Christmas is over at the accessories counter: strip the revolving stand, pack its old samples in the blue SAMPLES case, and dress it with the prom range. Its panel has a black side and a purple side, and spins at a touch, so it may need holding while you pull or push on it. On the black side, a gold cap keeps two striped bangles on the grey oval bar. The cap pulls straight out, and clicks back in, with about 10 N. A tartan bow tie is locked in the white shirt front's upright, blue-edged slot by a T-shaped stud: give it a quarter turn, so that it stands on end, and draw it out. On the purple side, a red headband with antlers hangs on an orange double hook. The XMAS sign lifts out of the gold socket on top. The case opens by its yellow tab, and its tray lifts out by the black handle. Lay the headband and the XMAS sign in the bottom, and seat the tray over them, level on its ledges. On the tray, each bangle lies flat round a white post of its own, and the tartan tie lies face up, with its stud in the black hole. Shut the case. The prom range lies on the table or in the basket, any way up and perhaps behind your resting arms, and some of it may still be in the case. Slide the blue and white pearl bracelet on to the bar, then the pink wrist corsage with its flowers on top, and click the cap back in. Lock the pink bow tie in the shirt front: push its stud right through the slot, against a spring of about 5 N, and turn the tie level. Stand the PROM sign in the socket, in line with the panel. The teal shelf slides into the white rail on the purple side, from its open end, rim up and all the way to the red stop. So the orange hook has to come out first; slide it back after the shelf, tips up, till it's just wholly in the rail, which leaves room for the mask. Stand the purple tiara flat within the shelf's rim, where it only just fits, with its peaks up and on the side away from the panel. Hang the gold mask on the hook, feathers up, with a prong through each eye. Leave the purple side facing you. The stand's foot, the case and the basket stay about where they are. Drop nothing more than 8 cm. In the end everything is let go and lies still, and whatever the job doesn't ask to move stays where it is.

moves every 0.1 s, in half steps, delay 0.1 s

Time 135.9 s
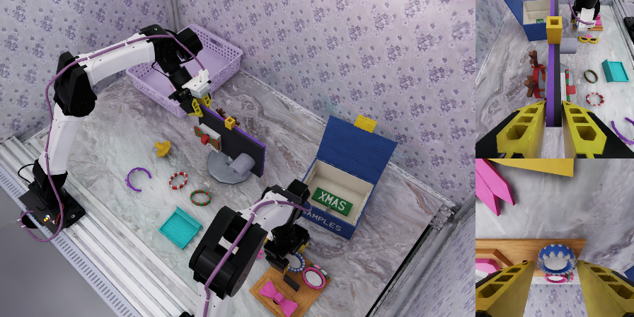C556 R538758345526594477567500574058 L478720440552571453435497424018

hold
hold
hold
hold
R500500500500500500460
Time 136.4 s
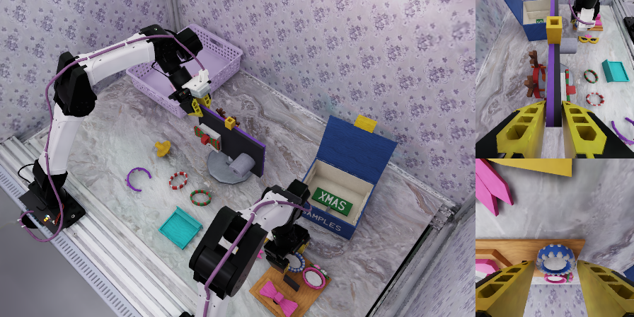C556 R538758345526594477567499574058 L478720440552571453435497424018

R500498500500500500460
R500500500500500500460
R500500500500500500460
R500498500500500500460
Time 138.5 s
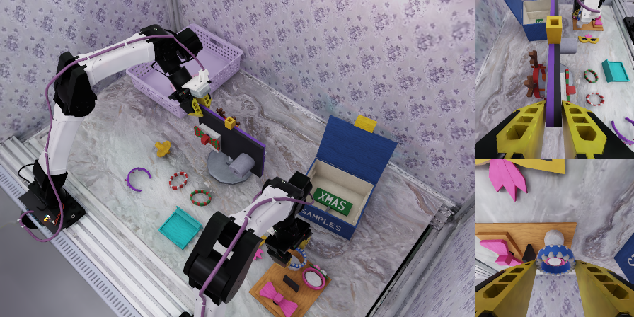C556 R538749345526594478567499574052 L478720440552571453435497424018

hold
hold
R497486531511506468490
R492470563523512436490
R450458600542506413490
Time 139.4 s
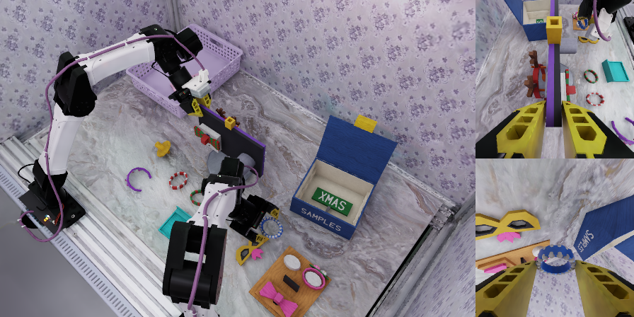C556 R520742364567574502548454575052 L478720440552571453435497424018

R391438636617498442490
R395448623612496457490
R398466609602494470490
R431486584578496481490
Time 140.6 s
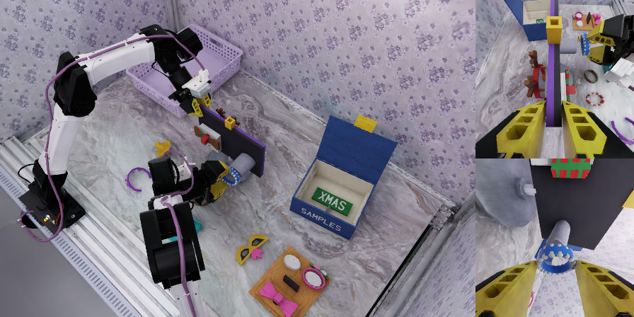C556 R495733395582525551515404524052 L478720440552571453435497424018

R505512502508504499490
R504510500506504500490
R504506499506504500490
R504500499507502502490
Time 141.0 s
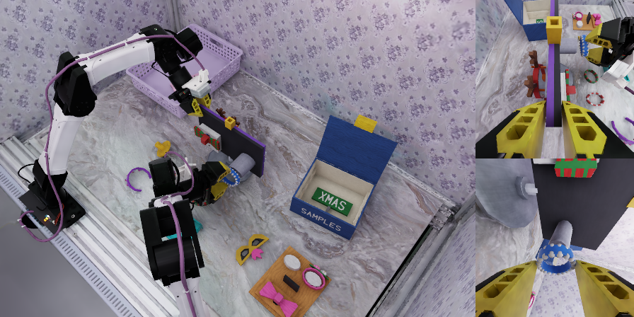C556 R495734396583524550515404523052 L478720440552571453435497424018

R503500501
hold
hold
hold
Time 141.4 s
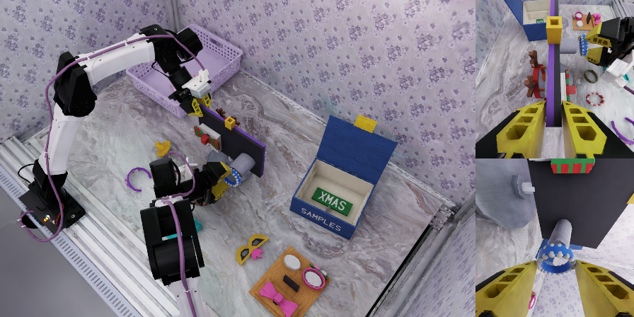C556 R496734396584523550515403520052 L478720440552571453435497424018

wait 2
R501500504503500501490
R507498508505500502490
R508496510507502502490
R511496511507500502490
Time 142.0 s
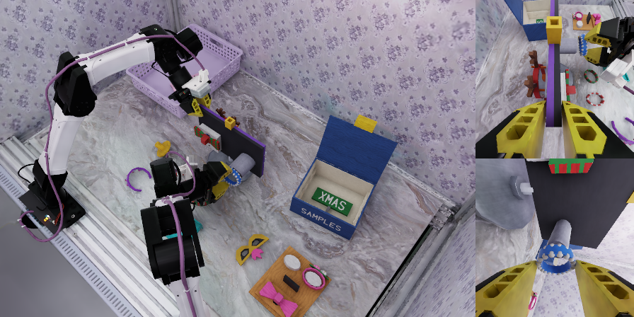C556 R496734396584523550516403518052 L478720440552571453435497424018

R509496514
R507496512
R506504510497498499490
R504512509
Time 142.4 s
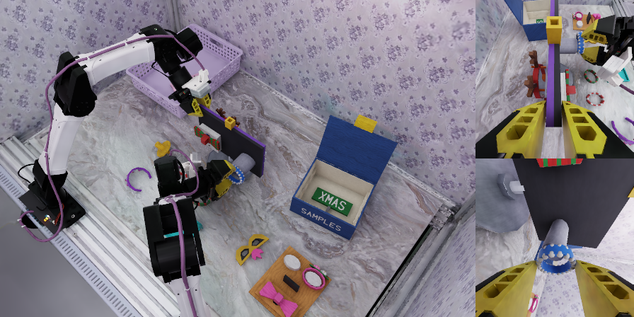C556 R498733397585521549516402514052 L478720440552571453435497424018

R502512510
R499506509
R498502507
R497496510500496500490
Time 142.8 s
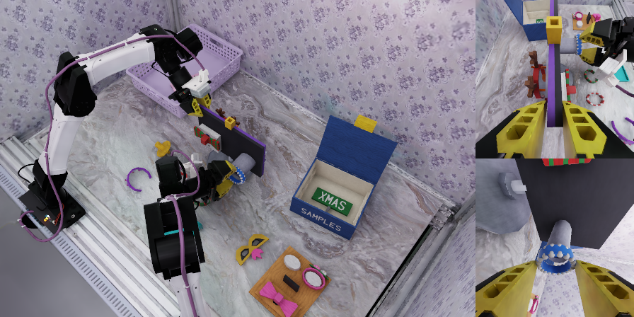C556 R499735398585521549516402515052 L478720440552571453435497424018

R498490511503496501490
R497486514504496500490
R497482514506496500490
R495482515506496500490
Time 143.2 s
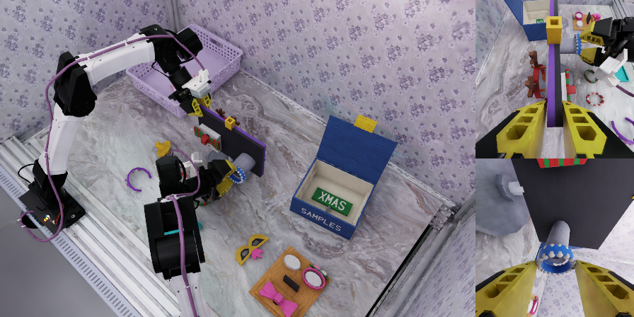C556 R499734398585520549516402512052 L478720440552571453435497424018

R499486513509496496490
R501486515514498492490
R502488512515498490490
R505490509515500490490
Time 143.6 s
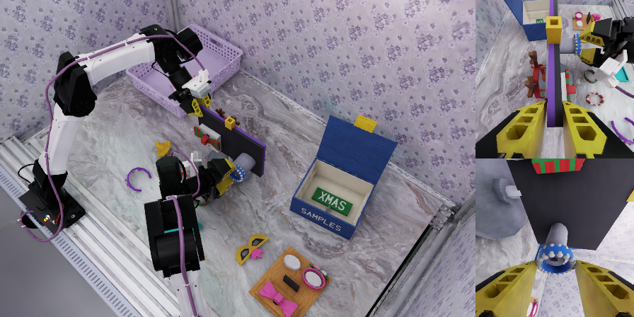C556 R499734399585517550513401510052 L478720440552571453435497424018

R505486507515500490490
R504486505514500491490
R504486505514500491490
R504486505512500491490
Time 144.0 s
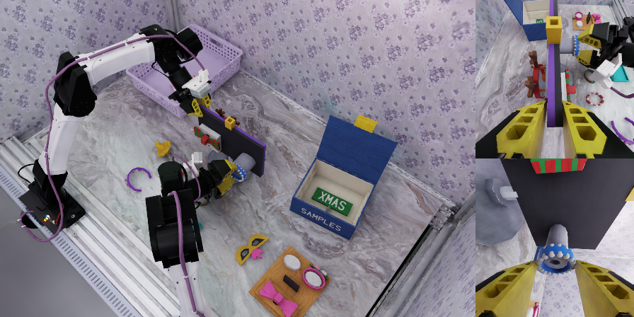C556 R500735400586510551509400505052 L478720440552571453435497424018

R504486505512500491490
R503484503510498492490
R503484501510498492490
R503486501510498492490
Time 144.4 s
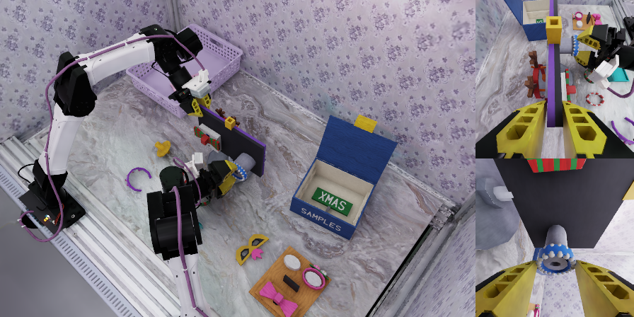C556 R500735400586505551505400501052 L478720440552571453435497424018

R503490503508498493490
R503496503503498492490
R501498504502498493490
R501498504
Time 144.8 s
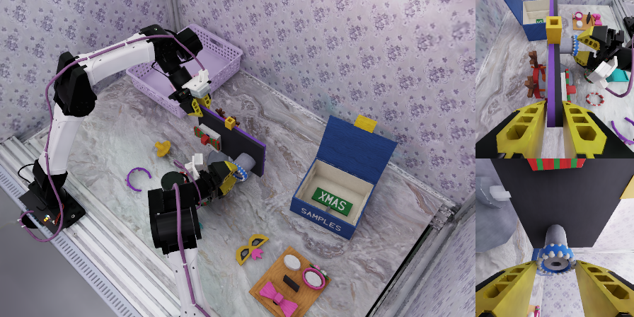C556 R500735400586500551502400497052 L478720440552571453435497424018

R501496504
R501496504
R502496506
R502496506
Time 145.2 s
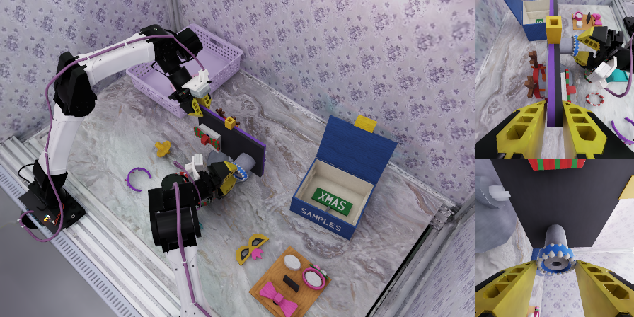C556 R500735400586499551501400497052 L478720440552571453435497424018

R501498504
R501498504
R501498504
R501498504
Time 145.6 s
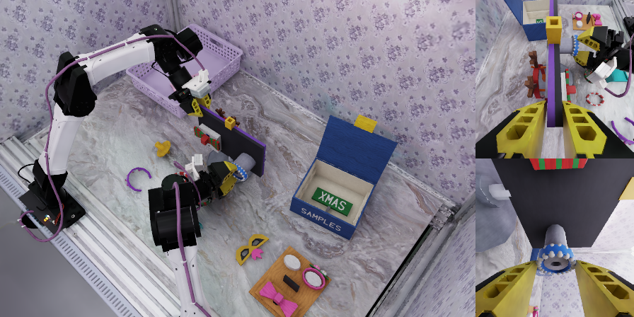C556 R500735400586499551500400498052 L478720440552571453435497424018

R501498504
hold
hold
hold
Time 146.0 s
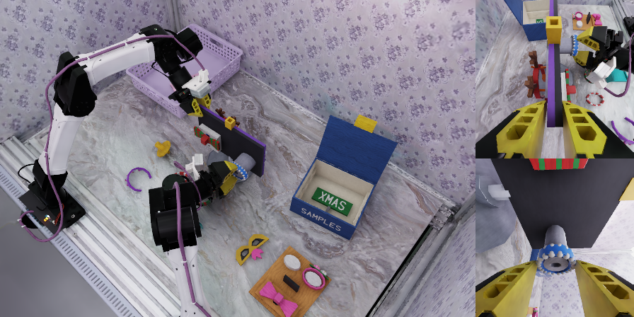C556 R501735400586499551500400498052 L478720440552571453435497424018

hold
R501500508
R504500511498498501490
R506502515
R506502517
R507502519
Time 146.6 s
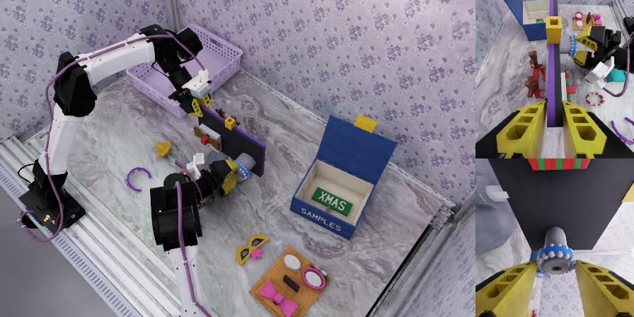C556 R501735402586499552499400498052 L478720440552571453435497424018

R506502517
R506504517499498503490
R506504517
R506504517
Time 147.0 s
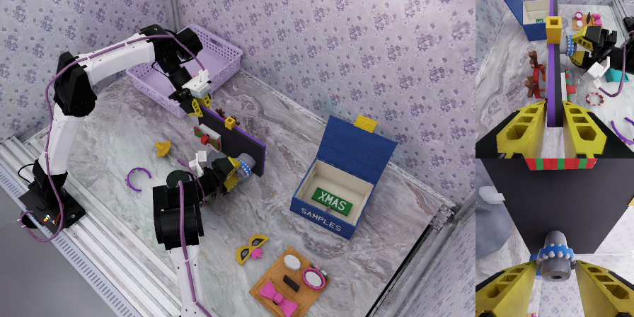C556 R503735404586499552500400499052 L478720440552571453435497424018

R506504517
R507504519
R504504516499496503490
R506502515
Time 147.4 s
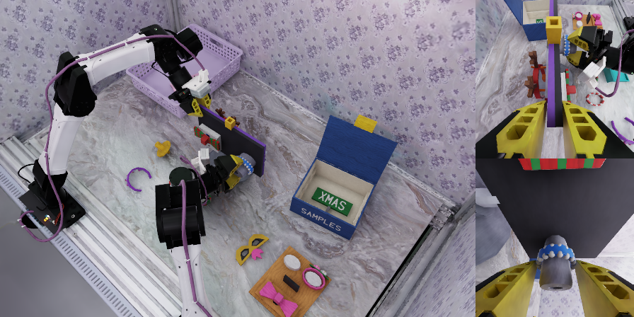C556 R505735406585499552500400499052 L478720440552571453435497424018

R506502515501498502490
R504502511
R501502508
R498502505
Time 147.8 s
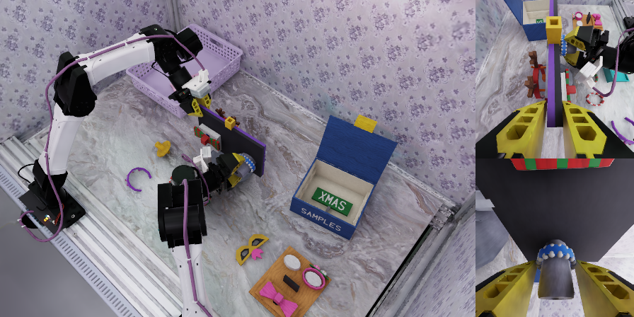C556 R506735407585499553500400499052 L478720440552571453435497424018

R498502505
R498502505
R498502505
R498502505
R497502503
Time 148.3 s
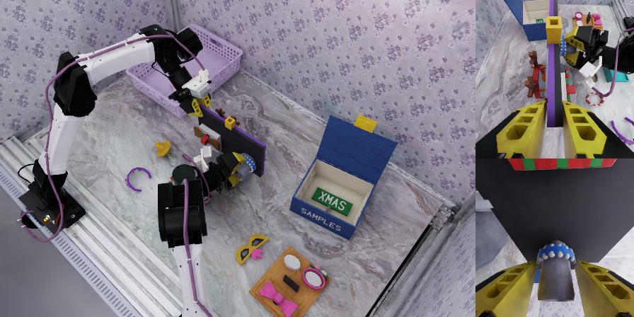C556 R506735407585499552500400499052 L478720440552571453435497424018

R496502501
R496502501
R496502501
hold
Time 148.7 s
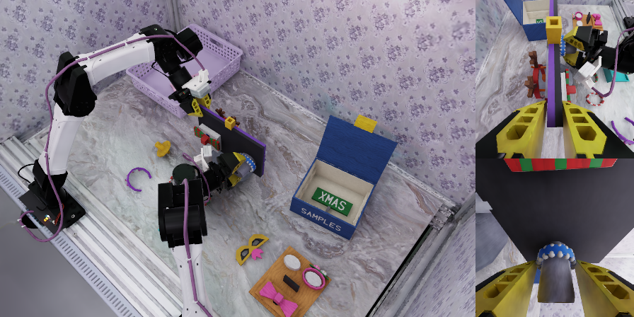C556 R506735408585500552501400498052 L478720440552571453435497424018

hold
R498502501498498501525
R498502501498498501525
R498500501500498500522
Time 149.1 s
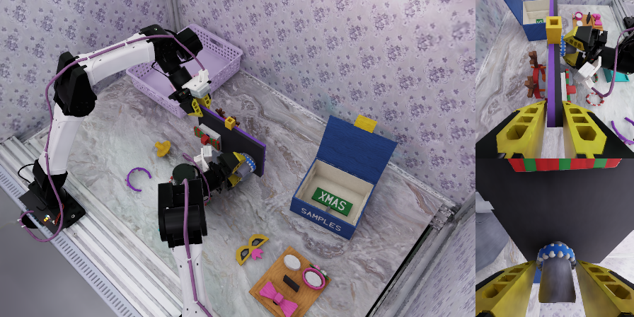C556 R506736408585500552501400499075 L478720440552571453435497424018

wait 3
R502496493503504501500
R504494488504508500500
R474494478513504506500
R444492470524500512500
R417492474547490527500
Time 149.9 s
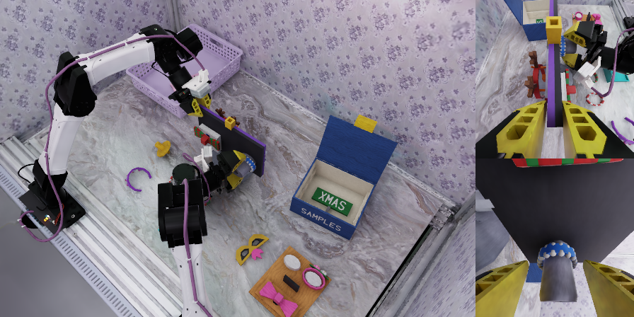C556 R505736407586500552502400498075 L478720440552571453435497424018

R399490481566482539500
R410484494585480553500
R426482503594482562500
R434486508598482572466
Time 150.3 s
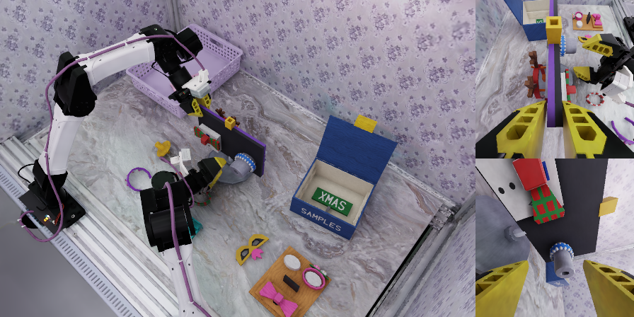C556 R488736406579499562525409468075 L478720440552571453435497424018

R433488515598480576466
R425492522596476579482
R423496527593474580500
R422500530583470577500
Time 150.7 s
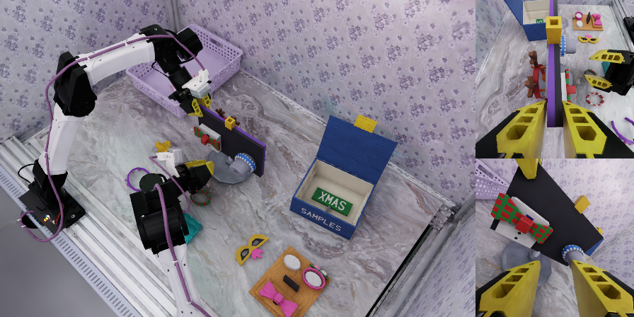C556 R480735408574498567553440440042 L478720440552571453435497424018

R422500532575468574500
R441498535560474561500
R460498541546478549500
R485500538528486530500
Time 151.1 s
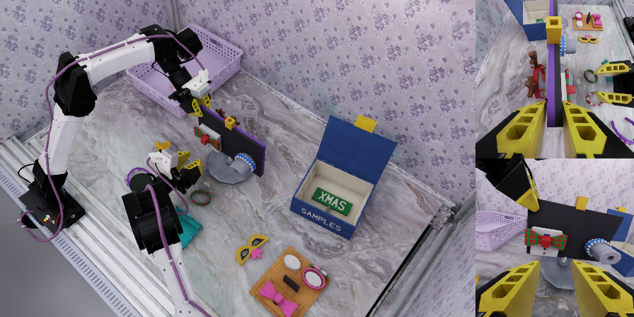C556 R471734413567496574573485433042 L478720440552571453435497424018

R503504535515492516500
R505510524505494507500
R508512514
R504514509
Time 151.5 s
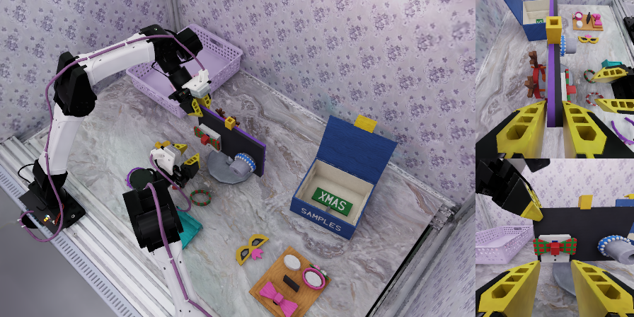C556 R470733417565495576576501435042 L478720440552571453435497424018

R498514507495496498500
R498512507495498498500
R498512505494498496500
R500510504
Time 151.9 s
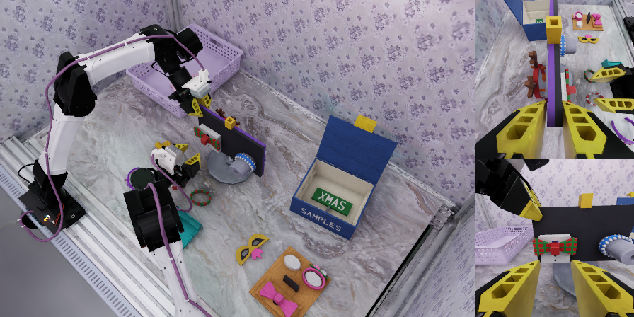C556 R470733417564495577577501436042 L478720440552571453435497424018

R500508504
hold
hold
hold
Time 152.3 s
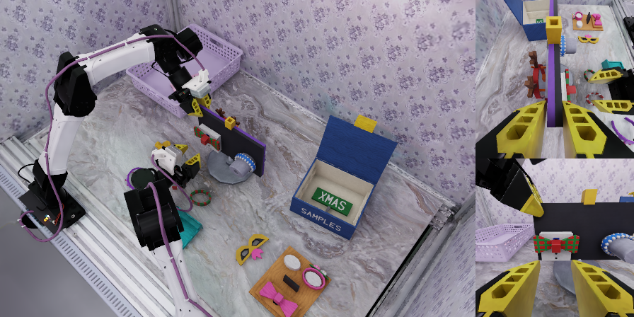C556 R470734418563496577577500437042 L478720440552571453435497424018

hold
hold
R513500517498498501500
R524502534496494501500
R533500543497496503500
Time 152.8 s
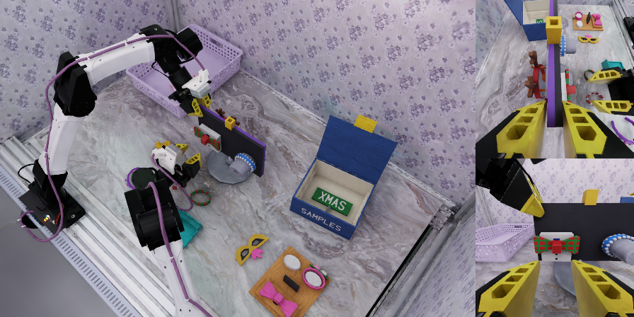C556 R471734420563496578578498437042 L478720440552571453435497424018

R535500540
R520502531
R509506522
R504508516501498504500
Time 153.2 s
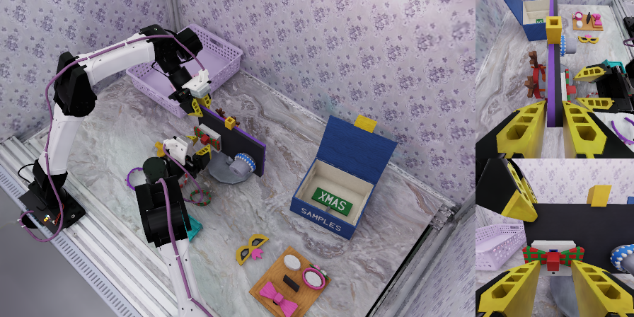C556 R477733425563497577577498437042 L478720440552571453435497424018

R505504513
R505502509
R504500505
R501500502504500505500
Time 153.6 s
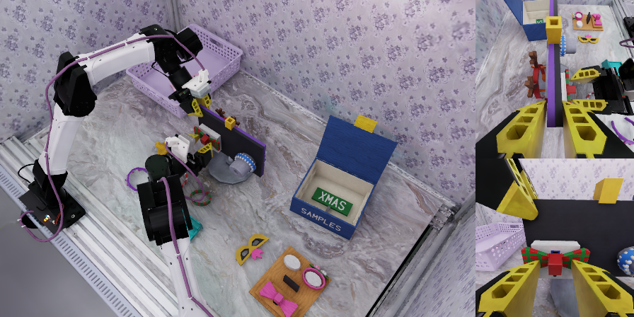C556 R478734427563498578578497437042 L478720440552571453435497424018

hold
hold
R498500501504500505460
R498500501503500503460
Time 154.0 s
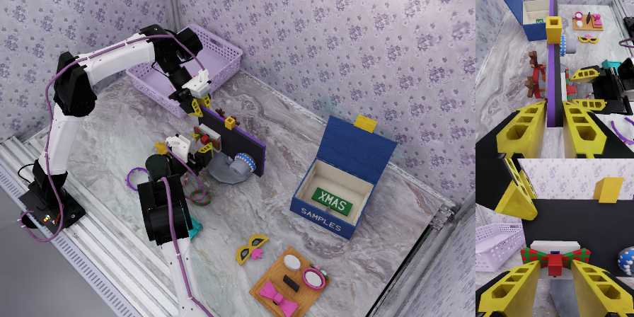C556 R478734427563498578578498437031 L478720440552571453435497424018

R498500501503500501481
R497500499503500501483
R497498499501500502483
R497500499501500502483
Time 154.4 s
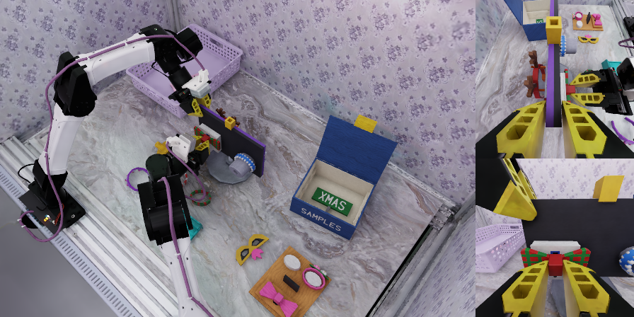C556 R478734427563498578578500437018 L478720440552571453435497424018

R497500499479500472490
R497500499454500441490
R497500499435500420490
R497502499427500410490
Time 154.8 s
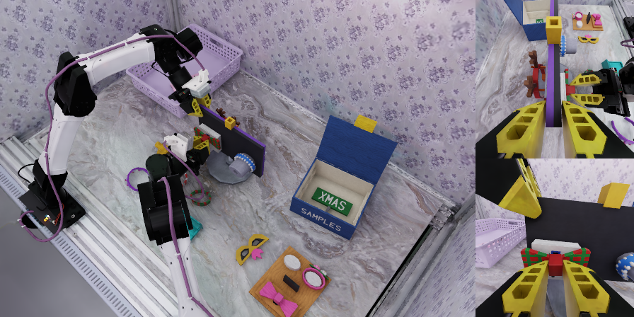C556 R478734427563497578576483438018 L478720440552571453435497424018

R497502499423500405490
R497502499420498402490
R497504499420498402490
R497504499418498403490
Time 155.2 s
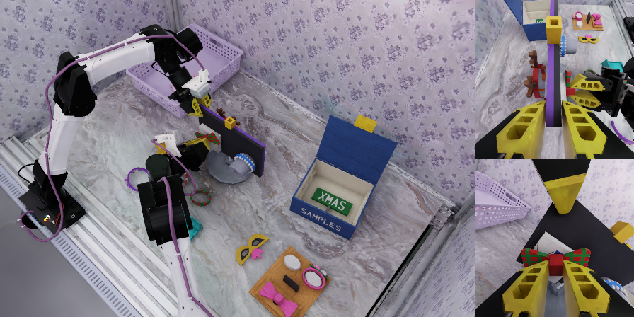C556 R478734428562497578555430454018 L478720440552571453435497424018

R499504498422498408490
R499504498427498414490
R499502498438498427490
R499502496447498439490
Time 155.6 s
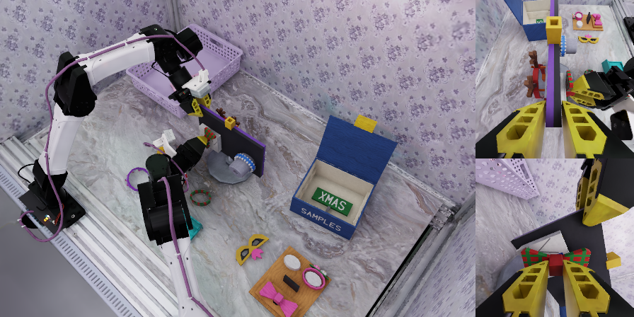C556 R478734428561498579525406477018 L478720440552571453435497424018

R500500496459498454490
R500500496467498463490
R500498496476498475490
R502498495483498483490
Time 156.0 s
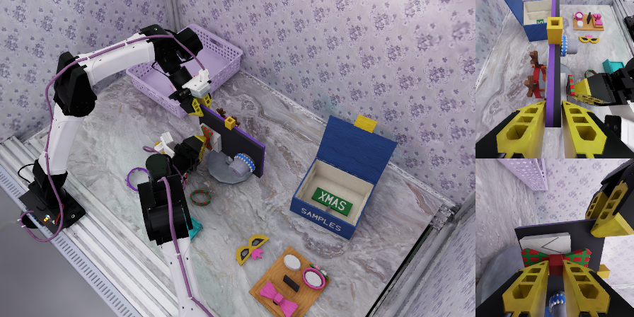C556 R477735428561498579505400493018 L478720440553571454435498424018

R499498492488498490490
R495498491488496492490
R495498491489496494490
R496498491489496494490
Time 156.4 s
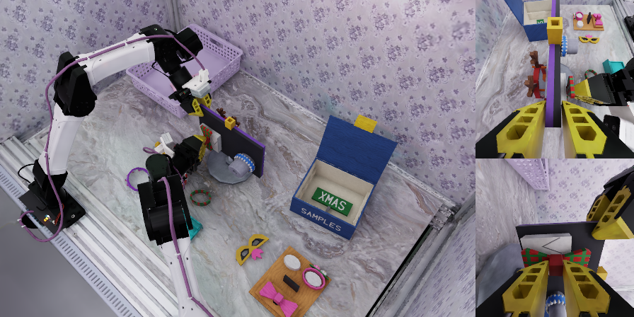C556 R477735428561498579502400496018 L478720440553571454435498424018

R496498491490498495490
R498498490490498495490
R499498492490498495490
R499498492490498495490
R499498492492498495490
R500498494494498496490
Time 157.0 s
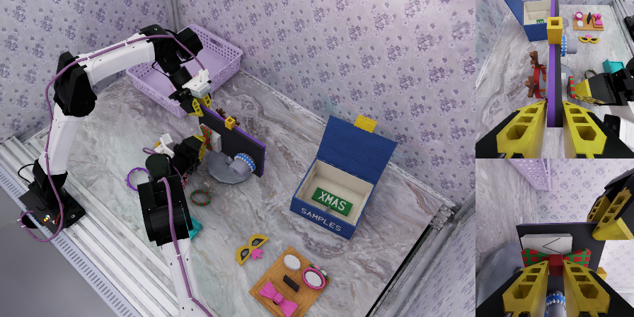C556 R477735428560499580501400499018 L478720440552571453435498424018

R502500495
hold
L503498503
L503498503
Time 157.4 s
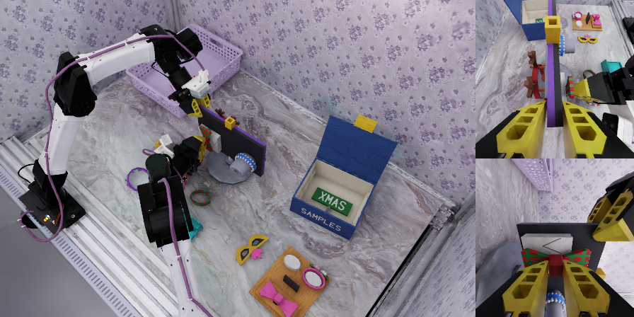C556 R477734427559500580499400501018 L478720439552571453435496424018

L503498503
L503498503
L503498503
L503498503
L503498503
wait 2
R497498497503500501490
R495498493503500503490
R498498494
R499498496
hold
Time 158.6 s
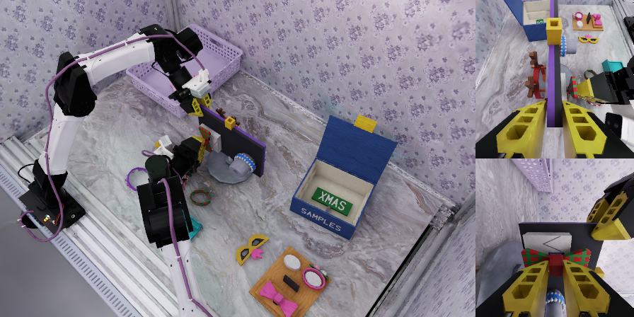C556 R477735426559500581499400501018 L478720440553571454435498424018

R501494502 L497504497
R499486503508502505490 L497504497
R500484504508502505490 L497504497
R500484504508502505490 L497504497
